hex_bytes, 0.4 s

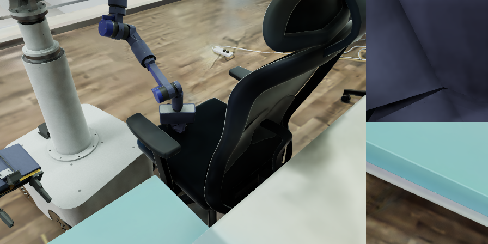R -331 540 355, 73 40 -56, -48 -28 -83, 82. L -22 856 991, -1 95 31, 100 0 5, 82. Camera 1353, 0 64 77, 100 0 0

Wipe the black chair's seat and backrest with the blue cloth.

8008008008008008000008487FB833800800800023
